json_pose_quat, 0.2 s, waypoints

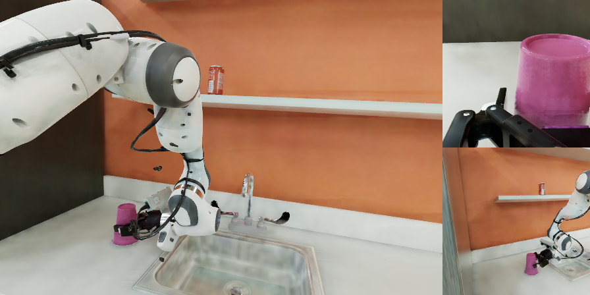R 536 154 61, 0 98 -20, 100 0 0, 87. Camera -95 -344 450, 96 25 -15, 26 -96 6
{"arm": {"position": [0.536, 0.154, 0.061], "rotation": [0.448, -0.548, -0.548, -0.446], "gripper": 0.087}}

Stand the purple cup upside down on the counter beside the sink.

{"arm": {"position": [0.535, 0.071, 0.119], "rotation": [0.444, -0.549, -0.550, -0.446]}}
